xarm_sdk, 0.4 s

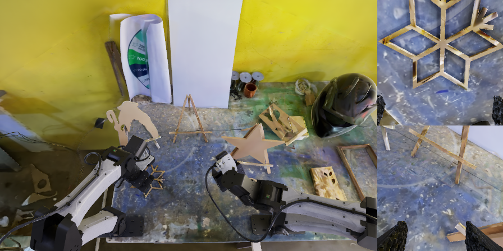R 190 -82 163, 74 38 -55, 53 -84 13, 53. L 164 231 84, 3 -4 -100, -53 -85 1, 94. Camera -101 25 955, 51 0 -86, -2 -100 -1
right.set_servo_cartesian([189.6, -82.1, 163.2, 166.5, -55.4, 43.5])
right.set_gripper_position(482)
left.set_servo_cartesian([164.2, 231.3, 84.4, 179.2, -2.6, -32.2])
left.set_gripper_position(850)

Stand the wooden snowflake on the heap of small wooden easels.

right.set_servo_cartesian([165.5, -114.9, 136.1, 166.1, -47.5, 46.3])
right.set_gripper_position(486)
left.set_servo_cartesian([154.6, 231.4, 73.4, 179.4, 0.3, -33.2])
